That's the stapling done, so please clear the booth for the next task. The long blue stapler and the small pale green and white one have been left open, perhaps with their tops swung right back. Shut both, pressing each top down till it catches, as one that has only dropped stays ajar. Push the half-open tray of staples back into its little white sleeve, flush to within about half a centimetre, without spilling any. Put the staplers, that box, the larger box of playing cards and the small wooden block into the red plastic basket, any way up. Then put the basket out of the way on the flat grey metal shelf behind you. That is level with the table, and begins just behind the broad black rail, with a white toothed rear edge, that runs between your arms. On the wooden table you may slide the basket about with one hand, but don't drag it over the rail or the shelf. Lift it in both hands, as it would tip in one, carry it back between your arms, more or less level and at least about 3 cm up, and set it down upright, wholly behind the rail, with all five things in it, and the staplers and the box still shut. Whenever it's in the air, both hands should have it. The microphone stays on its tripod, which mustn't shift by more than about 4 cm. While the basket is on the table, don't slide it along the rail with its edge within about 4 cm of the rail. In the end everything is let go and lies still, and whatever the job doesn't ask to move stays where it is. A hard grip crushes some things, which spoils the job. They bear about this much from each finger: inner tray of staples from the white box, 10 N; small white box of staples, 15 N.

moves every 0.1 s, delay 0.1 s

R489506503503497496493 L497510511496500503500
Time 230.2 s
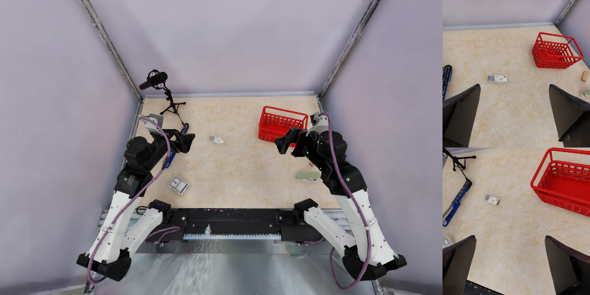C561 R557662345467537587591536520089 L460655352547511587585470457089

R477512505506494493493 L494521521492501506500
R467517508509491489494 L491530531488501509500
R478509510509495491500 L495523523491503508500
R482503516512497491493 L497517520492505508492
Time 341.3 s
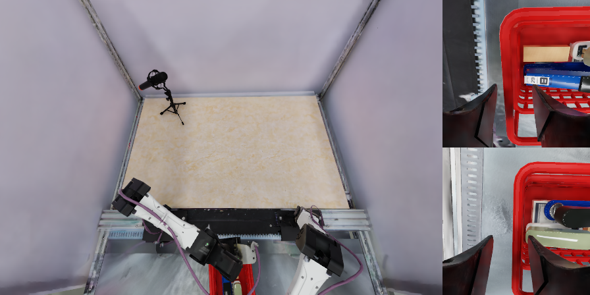C561 R506715193445583494490501600045 L501717251545589502505500400045

R497508504503501500500 L501501504500497500500
R498483505503501500525 L500477503501497500525
R498457505502501500525 L500453502501498500525
R499430504501501500519 L500430502501499500519
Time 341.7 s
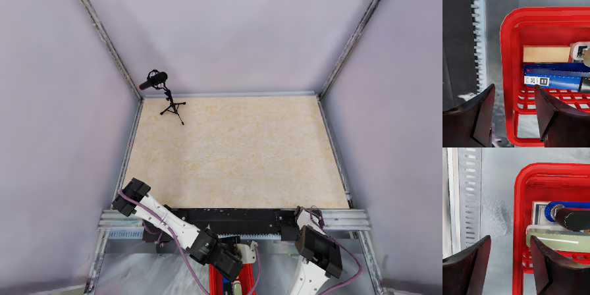C561 R505716193446584495490499600060 L501716251545589503507500400059

R499414503 L502415502
R503439509 L495440506
R508474516506501496500 L489470510503499504500
R512503519509500494500 L485496512505499507500
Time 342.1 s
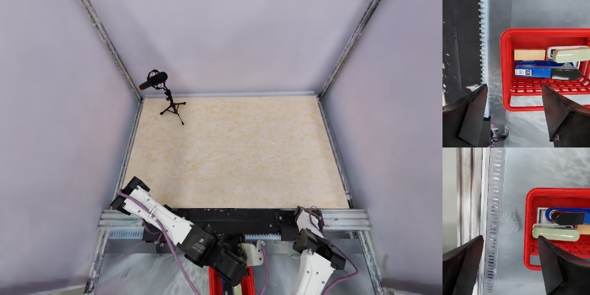C561 R502692190441580490491506599070 L505694249550587500507496400070

R510510515508500494500 L488501510504499506500
R506504510505500496500 L493499506503500504500
R505501507503500498500 L496497504
R503499505 L498497503
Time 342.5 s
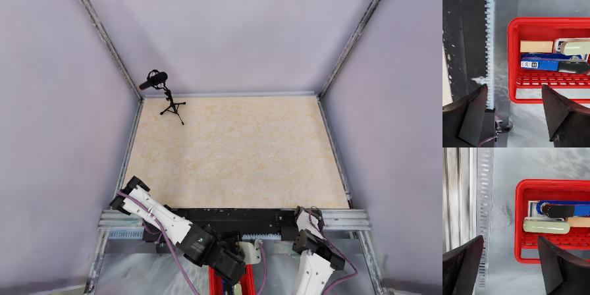C561 R504694193444583495491499600070 L502695251545589503508500400070

R501497502 L500496501
R500497501 L502496500
R500497500 L502498500
R499497499 L502499500
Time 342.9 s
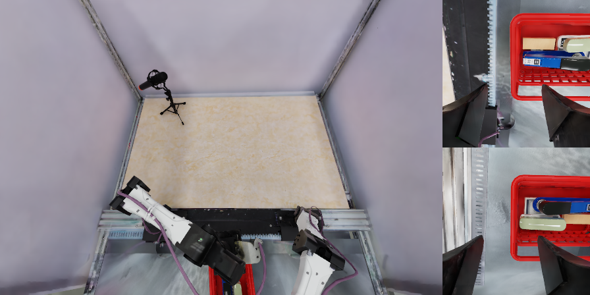C561 R505695194446584497491498600070 L501694252544590504508501400070

R499497499
R499497499
R499496499
R499497499
R499497499
R499497499
R499497499
R499497499
R499497499
R500497499
R500497500
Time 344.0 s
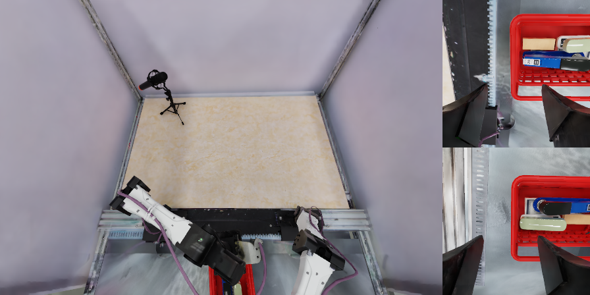C561 R505695194445584497491498600070 L501694252544590504508501400070

R500497500
R500498500
R500498500
R500498500
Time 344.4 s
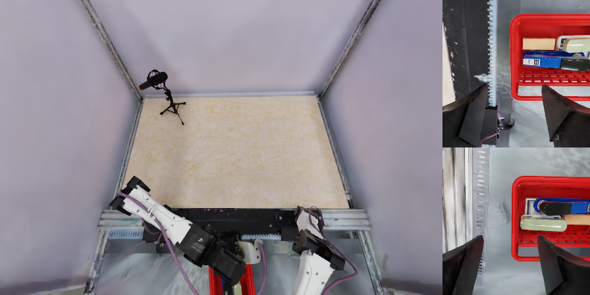C561 R505694194445584496491498600070 L501694252544590504507501400070

hold
hold
hold
hold
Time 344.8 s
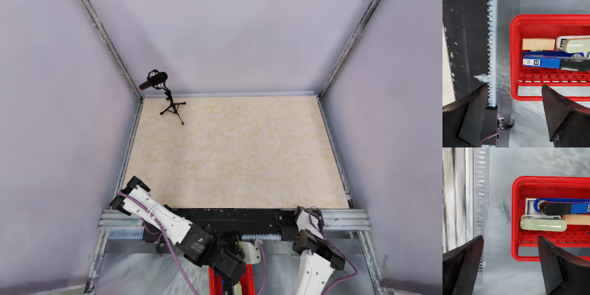C561 R505694194445583496491498600070 L501694252545589504507501400070

done
